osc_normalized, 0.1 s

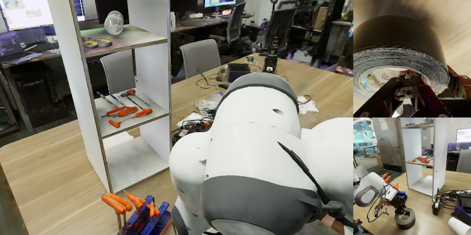R 443 -25 78, 30 -43 -85, 82 57 1, 31. Camera 61 432 836, 65 -54 -53, -63 -77 0

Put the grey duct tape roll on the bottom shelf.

[0.001, 0.002, 0.002, 0.000, 0.000, 0.000, 1.00]
